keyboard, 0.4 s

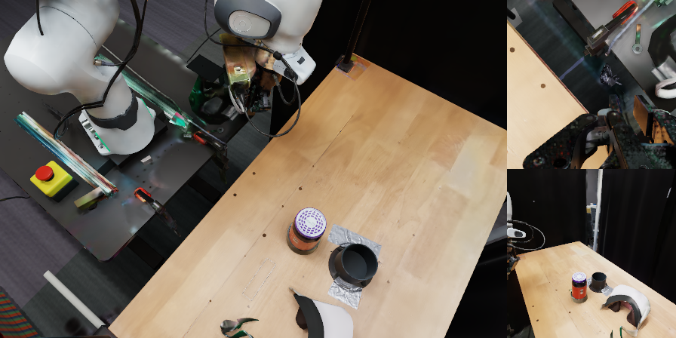R -10 652 504, -27 96 -3, -19 -3 98, 21. Camera 795, 0 89 45, 100 0 0

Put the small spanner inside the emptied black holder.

> a43 f44 w25 e1 l1
